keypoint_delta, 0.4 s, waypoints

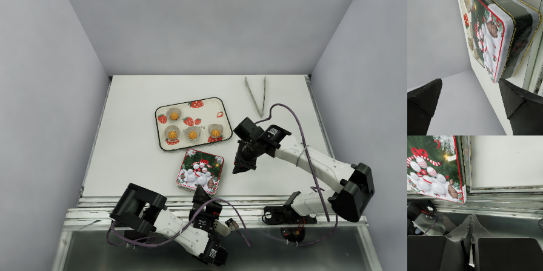R 120 803 315, -29 95 9, 91 31 -27, 0. L -17 825 223, 22 31 93, -12 95 -29, 83. Camera 952, 0 86 50, 100 0 0

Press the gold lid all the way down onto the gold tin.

R501500500464488510537512489 L500500500499504499500495501
